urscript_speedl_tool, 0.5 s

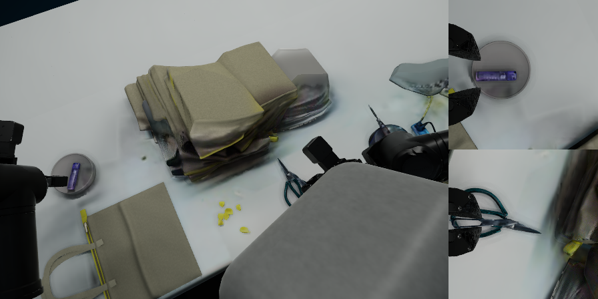R 243 797 174, -18 96 20, 72 -1 69, 12. L -469 753 181, 2 97 26, 100 0 -7, 41. Camera 860, 0 94 34, 100 0 0

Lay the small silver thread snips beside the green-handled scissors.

speedl(in_tool([-0.083, 0.133, 0.004, -0.12, 0.00, 0.46]), a=5) # right
rq_move(255) # right
speedl(in_tool([0.000, 0.000, 0.000, 0.00, 0.00, 0.00]), a=5) # left
rq_move(138) # left
